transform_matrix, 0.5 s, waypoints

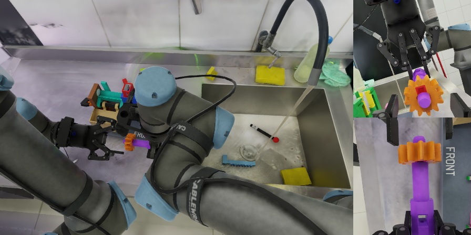R 314 116 391, 2 12 -99, 100 -8 1, 29. L 322 223 384, -8 -100 5, -96 6 -27, 67. Camera 73 10 1020, 47 8 -88, 9 -100 -4
right matrix: 0.075 0.997 0.020 0.314 0.989 -0.077 0.125 0.116 0.126 0.010 -0.992 0.391; gripper: 0.029
left matrix: -0.264 -0.961 -0.080 0.322 0.069 0.064 -0.996 0.223 0.962 -0.268 0.049 0.384; gripper: 0.067

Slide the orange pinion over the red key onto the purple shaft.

right matrix: 0.075 0.997 0.020 0.314 0.989 -0.076 0.126 0.116 0.127 0.010 -0.992 0.391; gripper: 0.000
left matrix: -0.261 -0.962 -0.079 0.323 0.070 0.063 -0.996 0.236 0.963 -0.266 0.051 0.384; gripper: 0.066
